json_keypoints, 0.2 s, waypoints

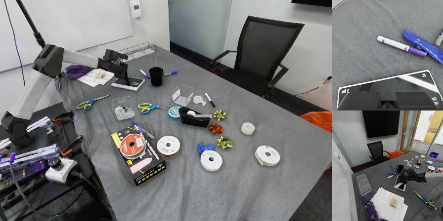R 588 227 29, 71 29 -64, 38 -93 0, 0. Camera 273 -728 608, 40 62 -67, 81 -58 -5
{"arm": {"points": [503.2, 191.9, 106.3, 584.3, 236.0, 28.9, 591.8, 217.5, 28.9]}}

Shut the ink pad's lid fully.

{"arm": {"points": [483.6, 183.3, 151.1, 563.3, 227.3, 72.2, 570.9, 208.8, 72.1]}}
